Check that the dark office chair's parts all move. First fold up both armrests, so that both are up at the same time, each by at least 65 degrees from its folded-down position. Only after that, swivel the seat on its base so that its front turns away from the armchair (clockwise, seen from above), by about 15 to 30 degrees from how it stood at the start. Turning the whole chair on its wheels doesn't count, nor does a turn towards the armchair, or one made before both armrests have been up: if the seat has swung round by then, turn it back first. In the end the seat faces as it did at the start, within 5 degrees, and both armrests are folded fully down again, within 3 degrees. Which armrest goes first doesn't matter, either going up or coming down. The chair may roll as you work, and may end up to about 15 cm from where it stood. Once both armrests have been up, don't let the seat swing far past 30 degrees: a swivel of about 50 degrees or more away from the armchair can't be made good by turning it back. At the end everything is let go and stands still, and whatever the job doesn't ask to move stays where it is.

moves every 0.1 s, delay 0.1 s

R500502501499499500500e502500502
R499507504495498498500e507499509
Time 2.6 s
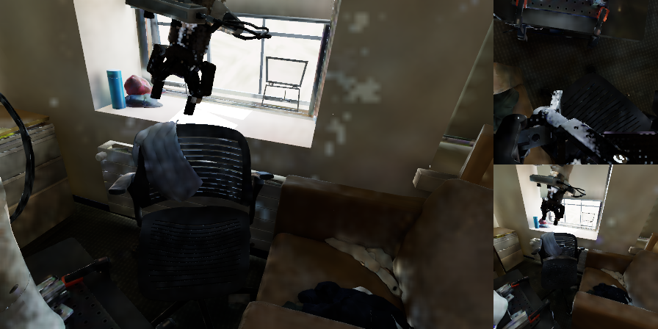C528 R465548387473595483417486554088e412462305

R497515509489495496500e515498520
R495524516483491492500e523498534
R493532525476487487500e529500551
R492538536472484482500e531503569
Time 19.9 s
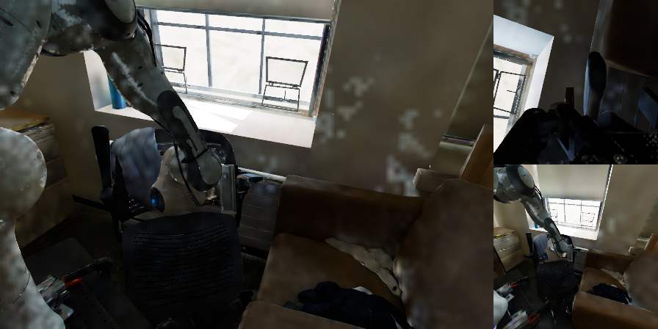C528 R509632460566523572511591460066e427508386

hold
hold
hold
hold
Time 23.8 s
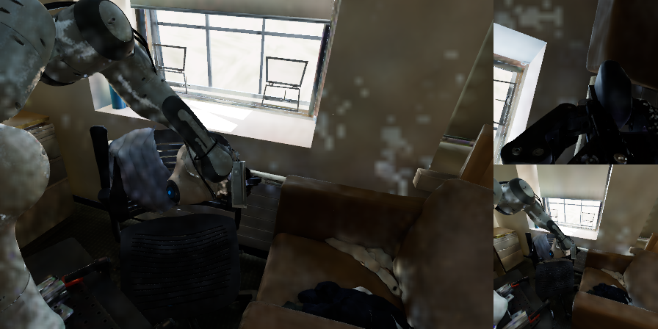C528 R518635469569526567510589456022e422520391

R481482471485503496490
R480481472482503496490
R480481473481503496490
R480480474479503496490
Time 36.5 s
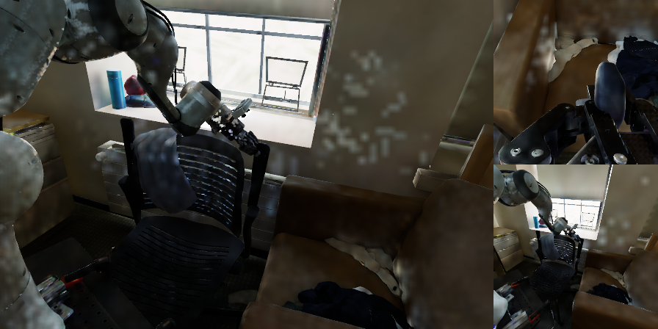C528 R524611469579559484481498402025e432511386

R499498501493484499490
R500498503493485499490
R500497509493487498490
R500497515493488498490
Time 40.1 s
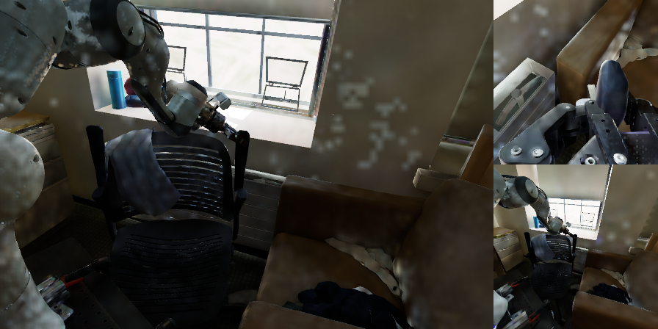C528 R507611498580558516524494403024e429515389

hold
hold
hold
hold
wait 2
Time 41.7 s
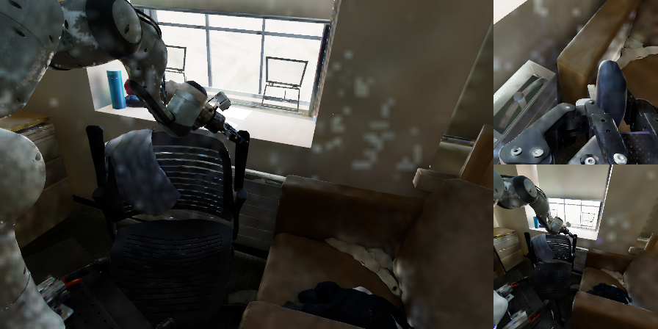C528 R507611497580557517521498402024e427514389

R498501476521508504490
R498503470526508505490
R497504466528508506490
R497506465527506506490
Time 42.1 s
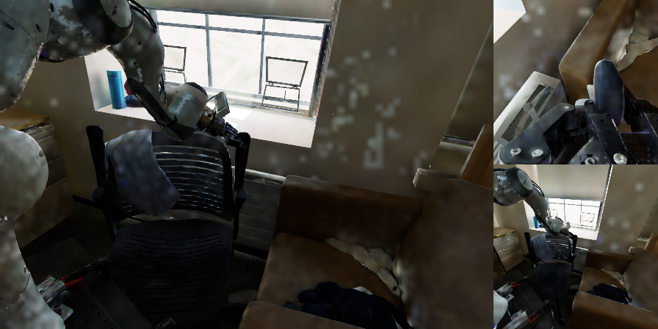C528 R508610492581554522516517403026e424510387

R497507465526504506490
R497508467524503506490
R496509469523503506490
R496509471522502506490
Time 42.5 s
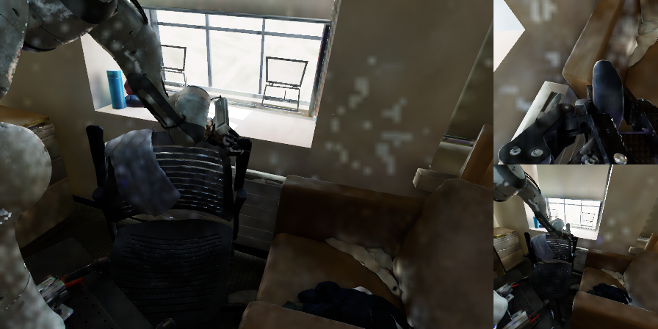C528 R509612482580550533512539409026e420504385

R496510473521502505490
R496510474521501504490
R495510475521500504490
R495511476520500503490
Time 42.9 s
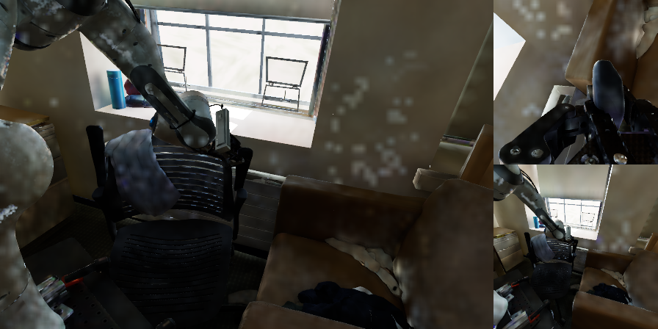C528 R510615472578546541509558419025e416503384

R495510478520500502490
R495509481519499500490
R495510481519499500490
R495511485518498500490
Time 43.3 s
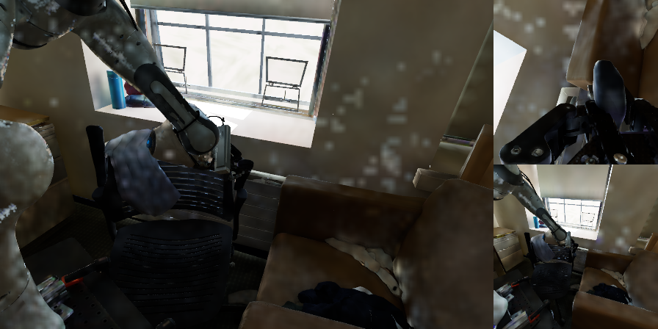C528 R510621464578541548505572430024e416503384

R496512488517497500490
R497514496517495500490
R499517503518494500490
R500518510518494500490
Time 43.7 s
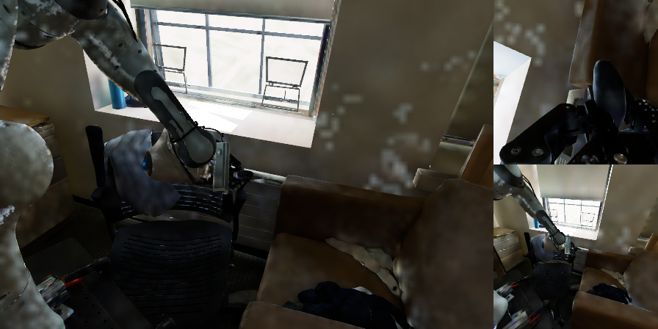C528 R510625457577535553503581442024e416504384

R501520515517493499490
R502519522515493499490
R502518527514492499490
R503517532512491499490
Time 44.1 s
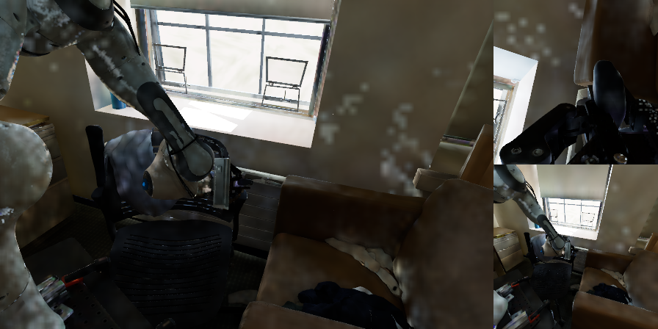C528 R511630454577529558503588453024e417507386

R503516536511491499490
R503516539511491499490
R503516541512490499490
R503517539512491499490
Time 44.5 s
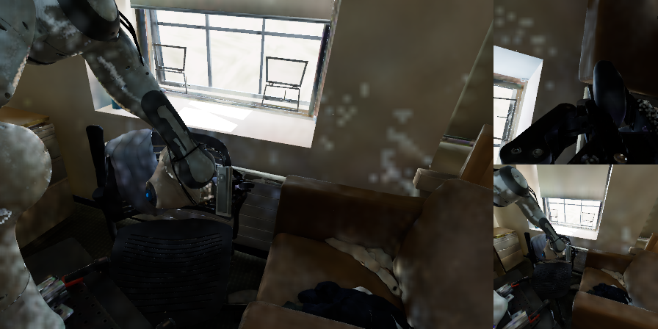C528 R512633455575525561503591459024e418512388

R502517537512491500490
R500514533510492499490e504532511
R499513529509492499490e502530510
R498513526509493499490
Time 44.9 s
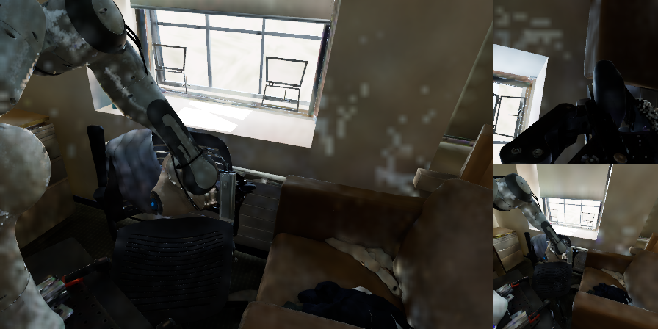C528 R513636458573521565503594466024e420516390

R497513524509493499490
R497516522510494500490
R497519521511494501490
R497519520511494501490
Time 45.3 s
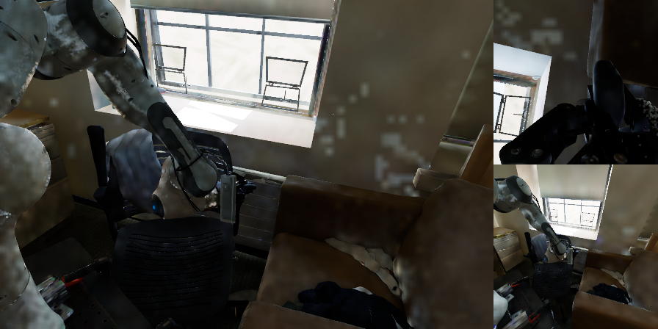C528 R514636459573518566504595469025e419518390

R496519520510494501490e499532509
R496520519508494501490e500530508
R496520519507495502490
R496520519507495502490
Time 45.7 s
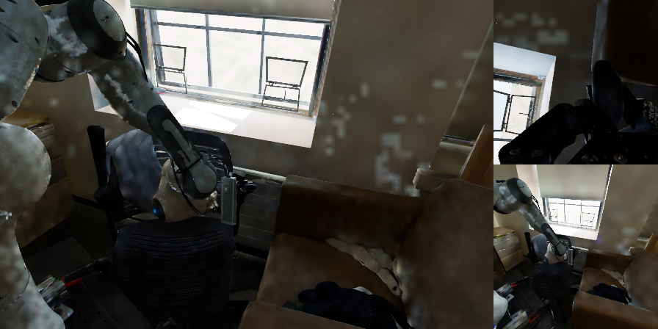C528 R514636459573516567505596471026e419519391

R496520519507495502490
R496520519507495502490
R496520519507495502490
R496520519507495502490
R498509509503497501540
R500499499499500500540
R495498495498500500540
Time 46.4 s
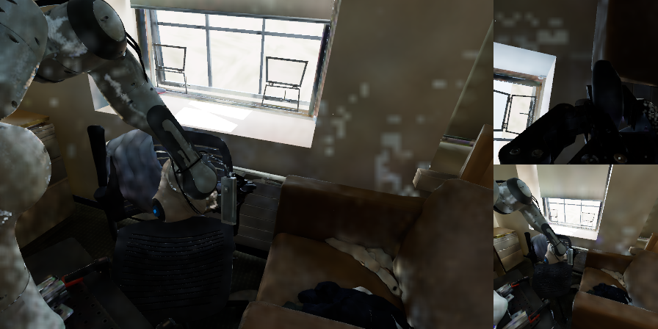C528 R514636459573517567505596471029e419519391

R490493493498500499533
R476484489496499497521
R464476485494499496509
R449466487491499495500
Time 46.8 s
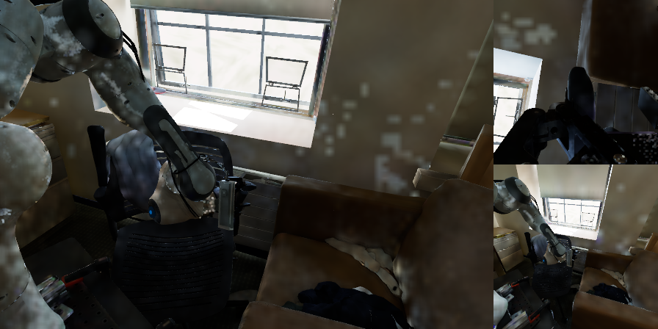C528 R512639452574522564502594465066e416518390

R438461488488499495500
R429455496487498494500
R425449504486498493500
R424447509485498493500
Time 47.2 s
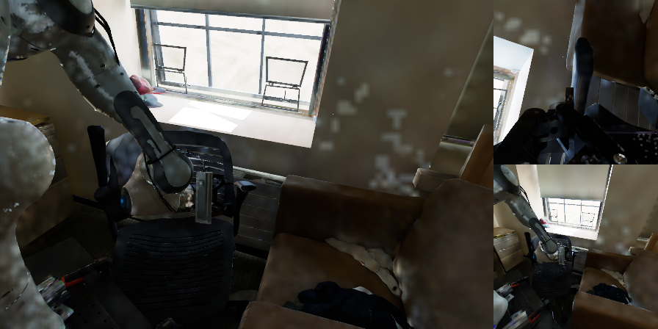C528 R495635446575530559504587452066e406508385

R425447511485498493500
R427447511485498493500
R429448510485498493500
R431448509485498493500
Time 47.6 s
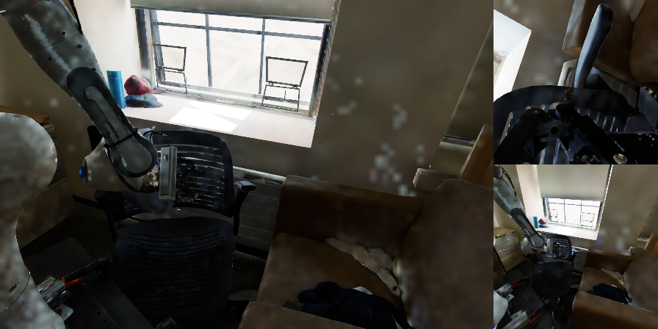C528 R472625446576537553506577437066e397494374

R432449509485498493500
R431450509484498493500
R431450509484498493500
R432449509484498492500
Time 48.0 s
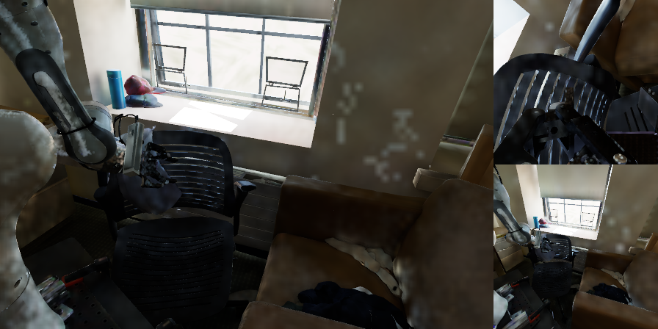C528 R449616447577544546509564424066e393483363

R434448508484498491500
R435448509484499491500
R435448512484499491500
R434449514484499491500
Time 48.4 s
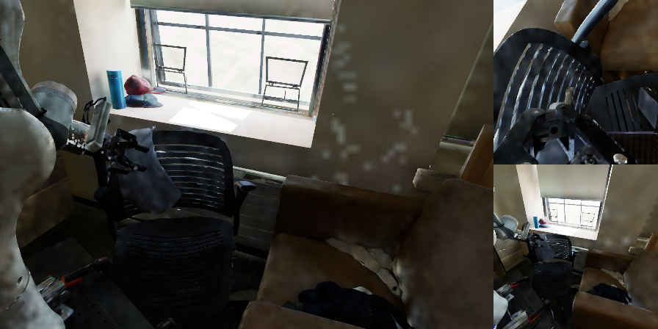C528 R427607445578549538511549414066e392478355

R433450514484499491500
R434453517484500491500
R435456519484500491500
R442465534484501491500
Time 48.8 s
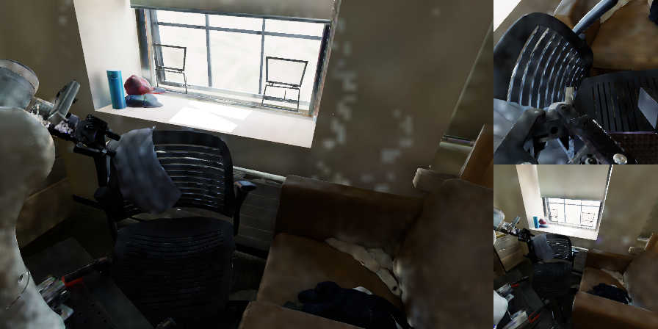C528 R406597446580552531514533407066e388477351

R447475547485501491500
R454487563485502491500
R457497573485502491500
R460503576485503491500
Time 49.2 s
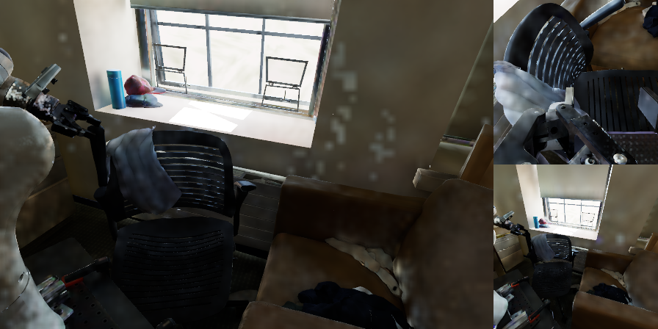C528 R390589456581552525517519403066e382483355

R462505575485504492500
R469504561488504494500
R476503548490504495500
R486500530493504497500
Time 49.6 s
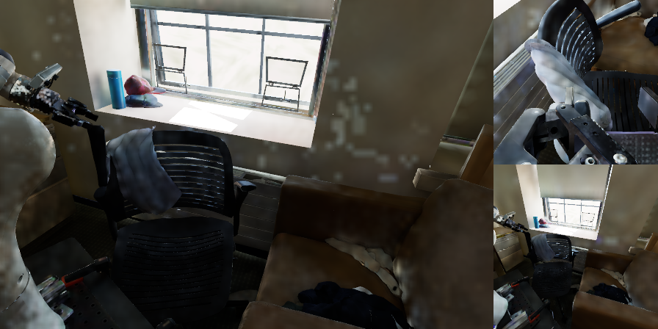C528 R379591475584550519519507402066e373501368

R493495516495504498500
R498492508496504499500
R500490503497504499500
R502490501497504500500
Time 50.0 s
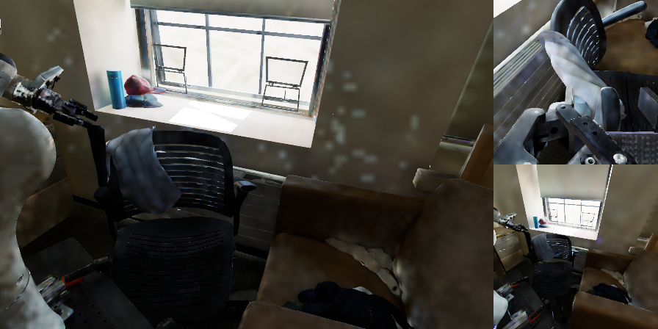C528 R376593480585549518518504402066e371512373

R502491500497503500500
R502492502498503500500
R501493503
R499494503
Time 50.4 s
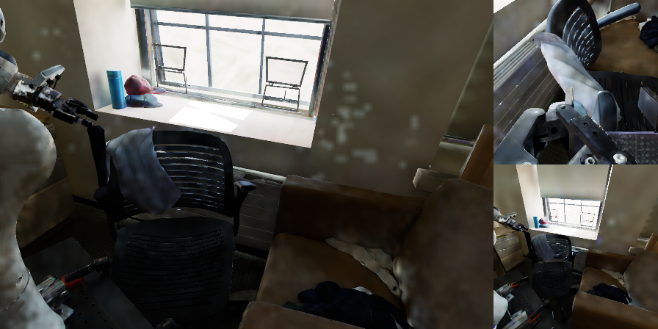C528 R377592480586549514516501401066e372512374

R498497502
R497498501
R498499500
hold
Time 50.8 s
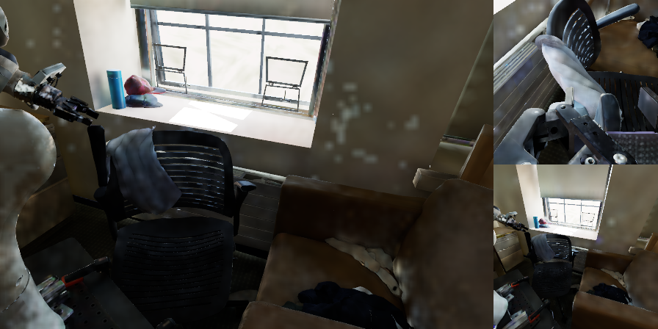C528 R376591480586549514515501401066e372514374

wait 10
R501499499
R502499499
R503505499
R504511499
R507525498
R509538499501499500500
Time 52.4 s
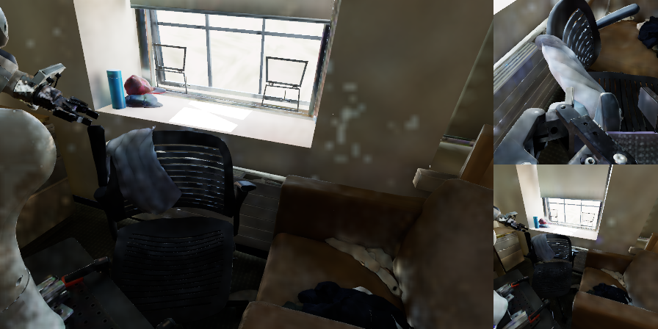C528 R376591480586549513515501401066e372514375

R511549500503499500500
R513554502503499500500
R512546503503499500500
R510536505503499500500
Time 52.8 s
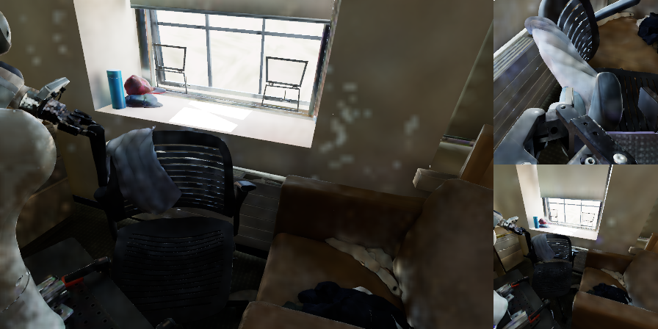C528 R379603478587548513515500401066e371517376

R506521507503498501460
R503511508503498501460
R502504508503498501460
R502503507503498501460
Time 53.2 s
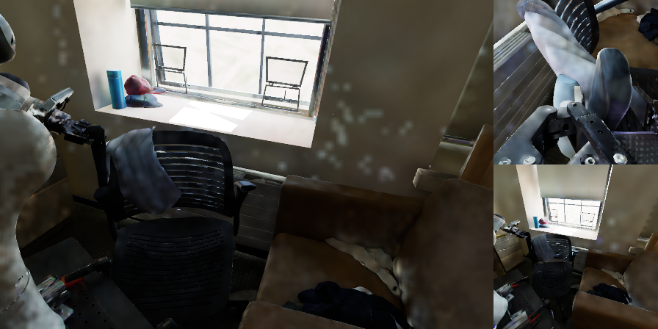C528 R380610478587548513514500401043e371520377

R502503507503498501465
R503503503502499500474
R503503502502500500477
R503503502502500500477
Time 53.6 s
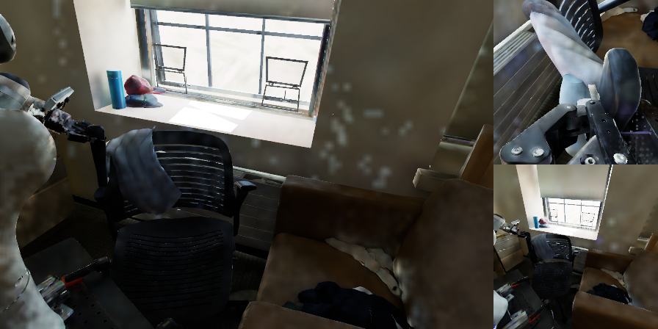C528 R380610479586548514516502401023e371520377

R503503502501500500477
R503503502
R503503502
R503503502
R503503502
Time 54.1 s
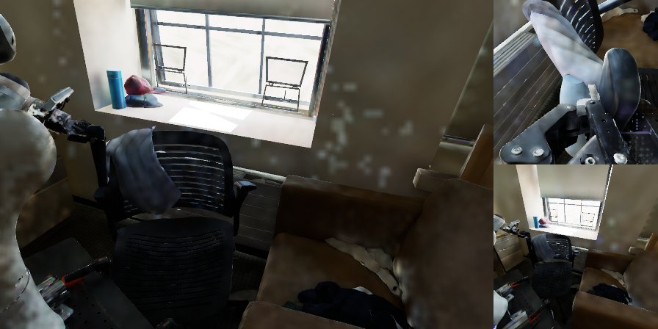C528 R380610479586548515516502401023e371520377

R503504501504500501490
R503505500507500502490
R504506495512500502490
R504507491514499503490
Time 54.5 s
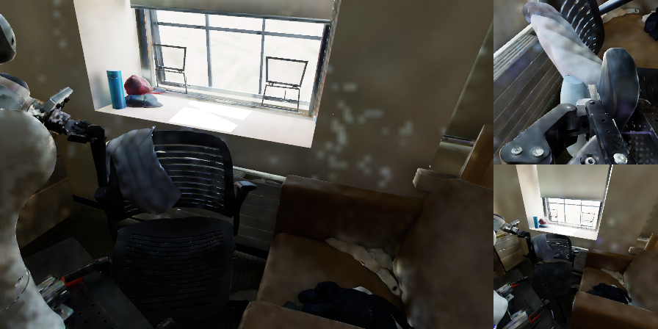C528 R380610479587547516515505401023e371519377

R505508485518499504490
R506508478521499505490
R506509472524500506490
R507511469527499506490
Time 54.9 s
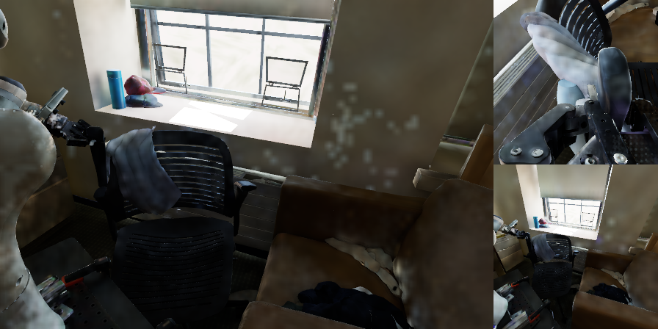C528 R381610476586545523515521403025e371513374

R507512470526498506490
R506513471525497506490
R506514473523497506490
R506515475522497506490
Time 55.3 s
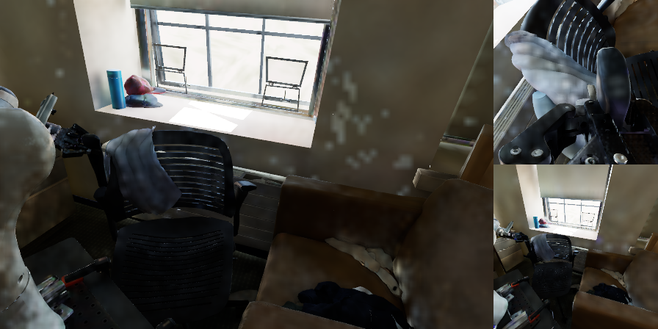C528 R382612466585541533513543411025e370504368

R505515477522497505490
R505515478521497505490
R505516479521497505490
R505516480521497505490
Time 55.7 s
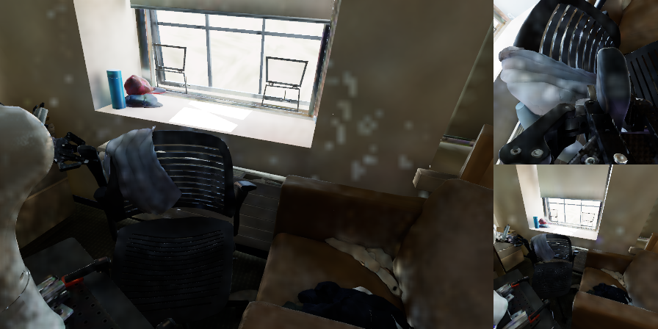C528 R384616457584536541512561422025e368501363

R505516481521497505490
R505516482521498505490
R505516483521498504490
R505516484521499503490e477515487
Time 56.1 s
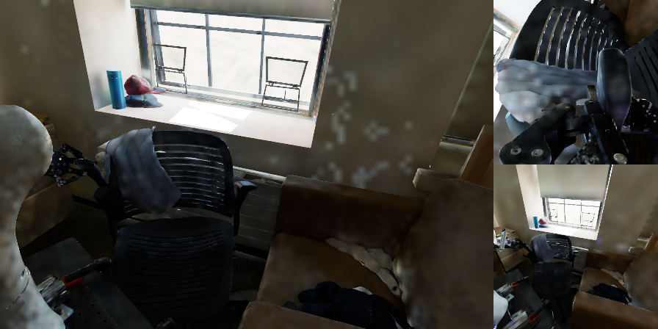C528 R385621450581531549511575435025e365501360

R505517484520499502490
R505517484519500502490
R504519485518500502490
R504520485518500502490
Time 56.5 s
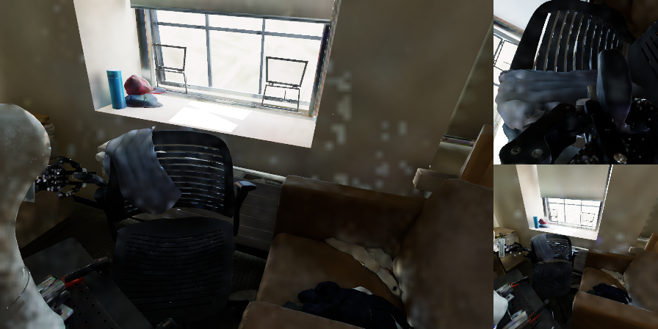C528 R386627444580525554508586449024e360505358

R504522486518500501490
R505523486518500501490
R504524488517500500490
R504524490516500500490
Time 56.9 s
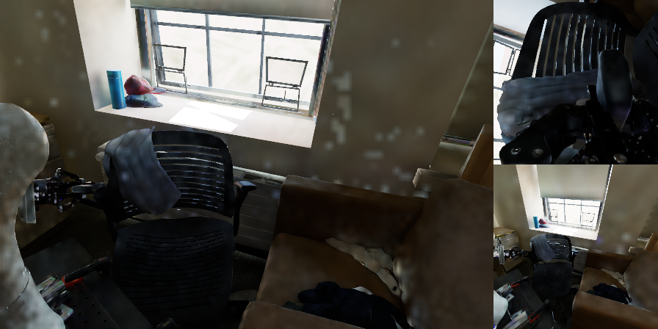C528 R386634439579519558505593463024e355512356

R503522495513501499490
R503520499511501499490
R503517505509502499490
R503516511508504499490
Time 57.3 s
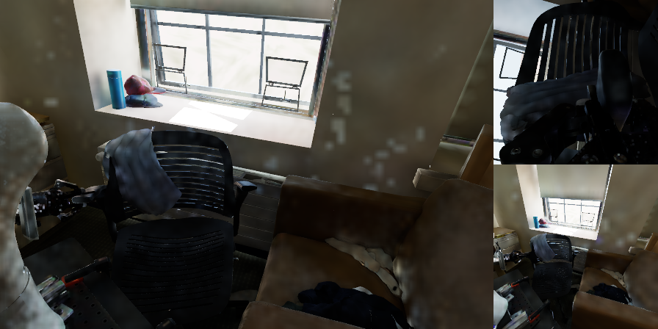C528 R387639437579513561504597474024e351518355

R504515515508505499490
R504514517507505499490
R504513516506505499490
R504512515506504499490
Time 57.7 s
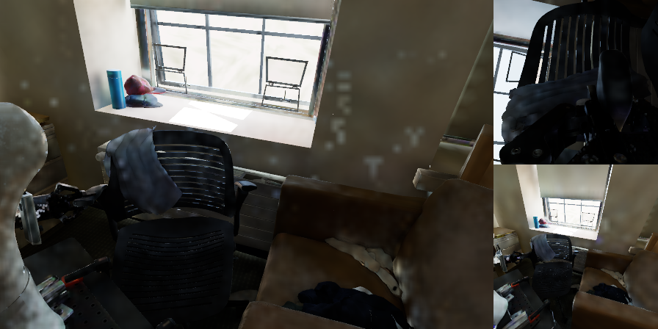C528 R387641438579510560504598479024e350523355

R505512514506504500490
R505513511506504500490
R505513509507504500490
R504513508507504500490
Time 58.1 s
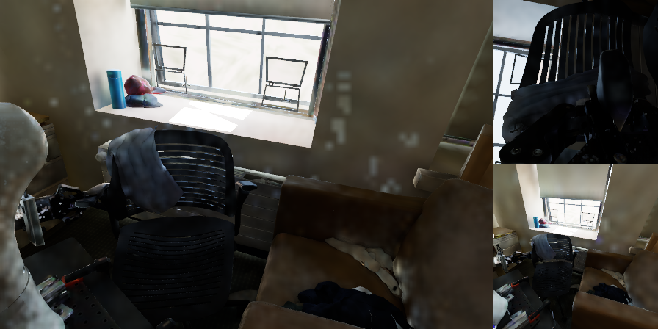C528 R387643439580508560503598483024e349526356

R504513507506504500490
R504511506505503500490
R504510506504503500490
R504510505504503500490
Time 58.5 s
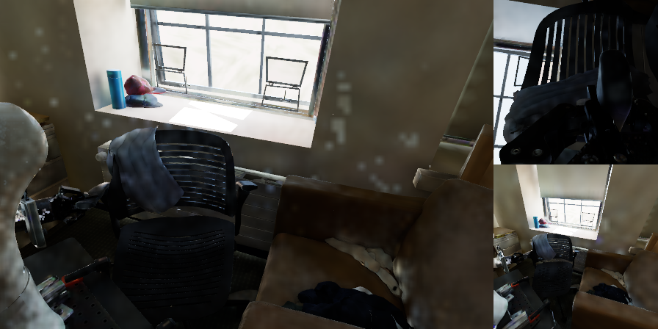C528 R387644440580506560503599486024e349529356

R504510505504503500490
R504510505504503500490
R504510505504503500490
R504510505504503500490
R504510505504503500490
R503504502502501500540
R502499499500500500540
R496498494499500499540
R490496490498500499534
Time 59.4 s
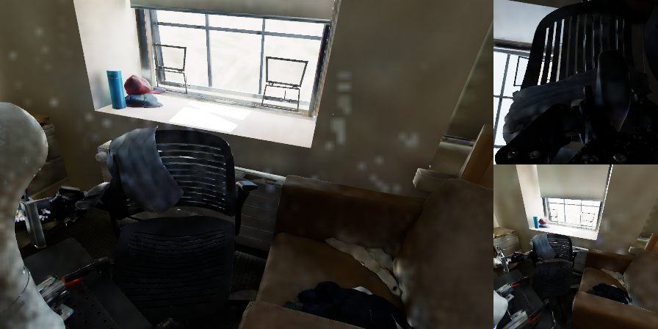C528 R387644440580506560503599486038e349529356

R476493480496500499522
R464489472493501498510
R457476466493502498512
R455464464494503497512
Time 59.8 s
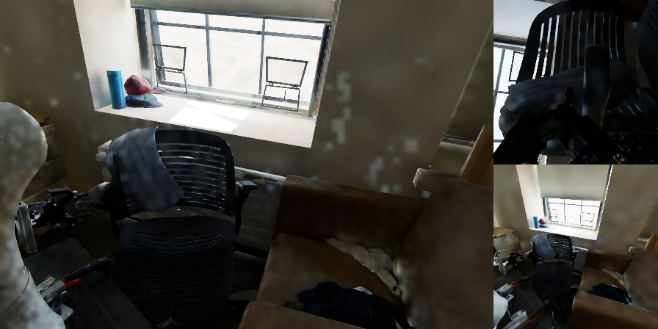C528 R381646435579509561503598482066e348528354

R463459470496503497521
R474459475496504498510
R490469483497504498509
R500478489497504498500
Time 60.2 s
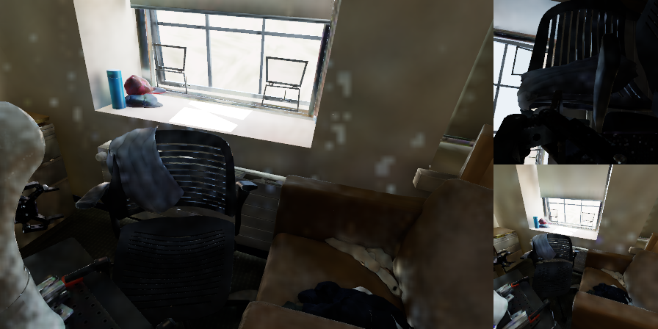C528 R368638428578510562504598480087e346522348

R506486492497504498500
R507490493497504497500
R505491494498504498500
R504490494498504498500
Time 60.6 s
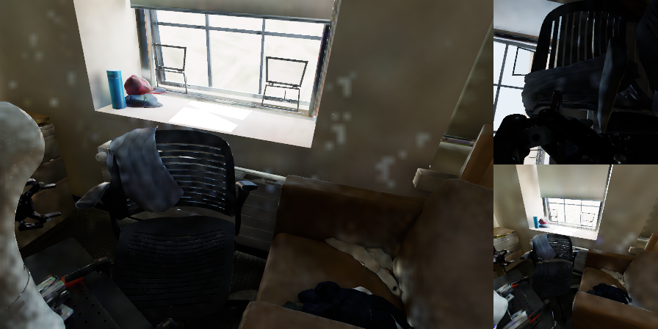C528 R368636427579510561504598479087e347519348

R502491496498503498500
R501492498
R500494499
R501497499
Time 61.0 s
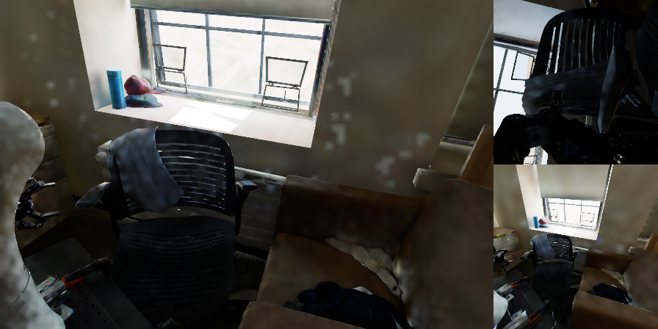C528 R369634426581510558505597477087e347518347

hold
hold
hold
hold
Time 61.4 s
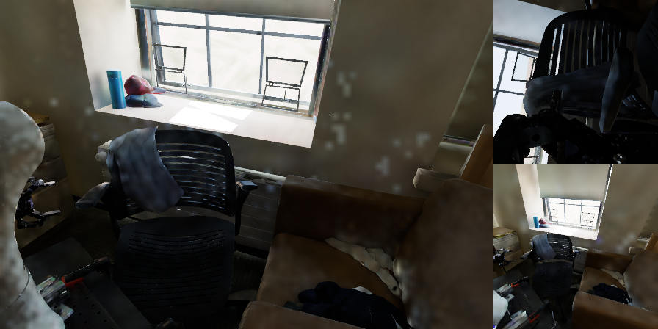C528 R369633425581510558505597477087e347518347

R499501501
R499502501
R500502501
R500502501
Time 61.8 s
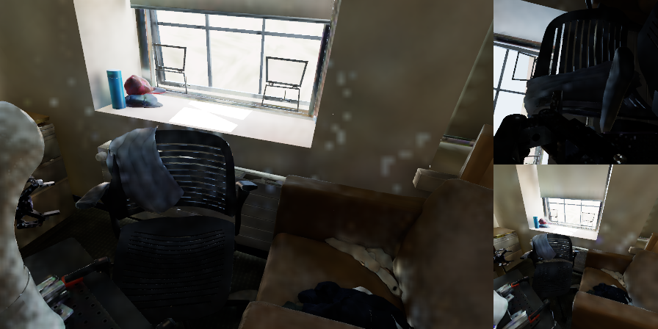C528 R369633425581509558505597477087e347517347

R500502501
R499502501
R499502501
R499502501
